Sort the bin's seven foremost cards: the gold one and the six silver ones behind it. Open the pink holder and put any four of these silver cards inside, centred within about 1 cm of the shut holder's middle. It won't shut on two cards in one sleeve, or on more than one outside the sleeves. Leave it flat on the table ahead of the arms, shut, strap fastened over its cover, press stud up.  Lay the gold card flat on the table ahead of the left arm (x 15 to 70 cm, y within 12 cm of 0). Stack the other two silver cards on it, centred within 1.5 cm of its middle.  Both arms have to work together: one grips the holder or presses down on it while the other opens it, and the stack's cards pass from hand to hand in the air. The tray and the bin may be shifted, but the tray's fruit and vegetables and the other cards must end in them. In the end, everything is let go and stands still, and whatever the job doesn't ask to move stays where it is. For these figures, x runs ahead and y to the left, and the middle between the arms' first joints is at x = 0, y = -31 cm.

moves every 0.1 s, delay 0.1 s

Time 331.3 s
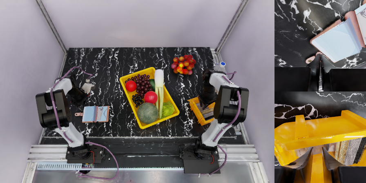C560 R599730357531594483531473409021 L416733357520598502583484447000

R504486489493500497487
R505487490496500498489
R505488490497500499500
R505489490
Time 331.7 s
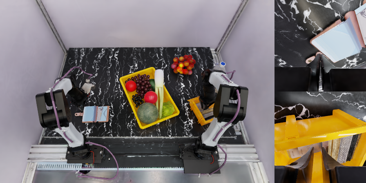C560 R600729354533592478531467411013 L416733357520598502583484447000

R505489489
R504489488
R505488488
R505487490
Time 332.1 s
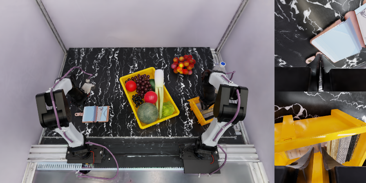C560 R600730353533591477531466411013 L416733357520598502583484447000

R505488490
R505488491
R504488491
R504488491
R504488491
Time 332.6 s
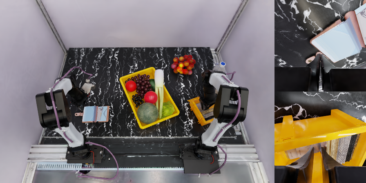C560 R600729353533592477531467411013 L416733357520598502583484447000

R504489491
R502491491
R501495492497499500500
R500498494
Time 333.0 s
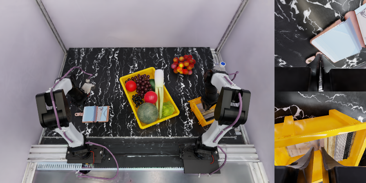C560 R601727352533592478530468410012 L416733357520598502583484447000

R500499497
hold
hold
hold
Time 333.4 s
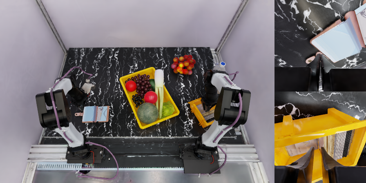C560 R601726351533591476531466411012 L416733357520598502583484447000

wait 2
R499501504504500501500
R498501506507498502500
R497502509512497504500
R495503514517495506500
R493507521522495508505
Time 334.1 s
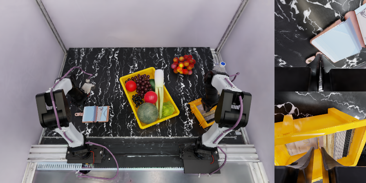C560 R601726350533592481533469411012 L416733357520598502583484447000

R490510528526495511505
R488514535529496513507
R487517541531497514500
R486515546530497513500
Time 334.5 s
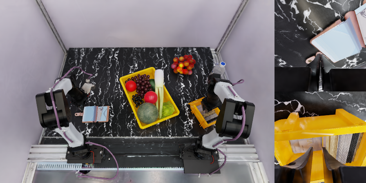C560 R600728350528596497536487408018 L416733357520598502583484447000

R485511548527497511500
R486504551523497509500
R486499550519498507500
R486498547515498505500
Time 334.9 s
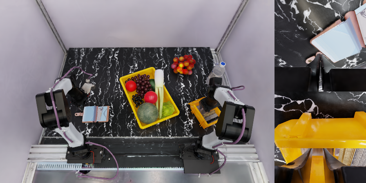C560 R598733355521597511537503407019 L416733357520598502583484447000

R485499545512499505500
R484499547511499505500
R485496550511500505500
R486495550512500504500
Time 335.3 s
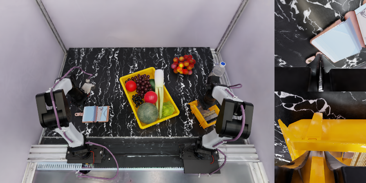C560 R596734359520597513539505408019 L416733357520598502583484447000

R485496549511500504500
R485497546511501504500
R485497546510501504500
R485497548511501504500
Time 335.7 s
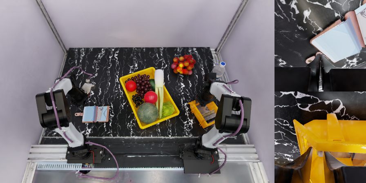C560 R594734364520597514539505408019 L416733357520598502583484447000

R484497549511501504500
R485497545512502504500
R487497540512502505500
R489497536512502505500
